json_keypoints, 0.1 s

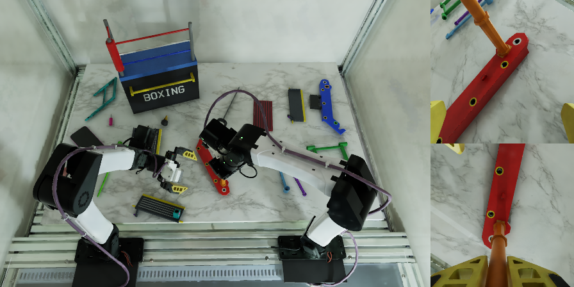R 210 -40 138, 21 16 -96, 61 -79 1, 14. L 226 71 68, -10 -89 -45, -84 32 -44, 91. Camera -170 -5 946, 50 -1 -87, -1 -100 1
{"right": {"points": [184.5, -58.9, 253.6, 199.5, -26.6, 137.8, 220.2, -53.2, 138.0]}, "left": {"points": [238.1, 177.4, 121.4, 178.8, 88.5, 43.4, 272.7, 53.1, 92.0]}}

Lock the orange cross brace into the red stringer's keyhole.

{"right": {"points": [189.8, -64.2, 251.9, 198.4, -33.3, 135.8, 215.5, -43.8, 136.0]}, "left": {"points": [237.9, 177.5, 121.4, 178.5, 88.6, 43.2, 273.0, 53.1, 92.2]}}
